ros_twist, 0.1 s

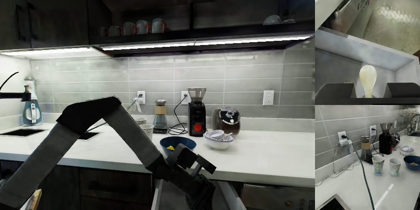R 509 -189 -87, 65 -47 -60, -44 -87 20, 11. Camera 176 -414 315, 52 85 -11, 85 -53 -1

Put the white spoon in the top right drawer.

twist: {linear: {x: -0.009, y: 0.002, z: -0.114}, angular: {x: -0.01, y: 0.06, z: -0.01}}
gripper: {position: 0.005}
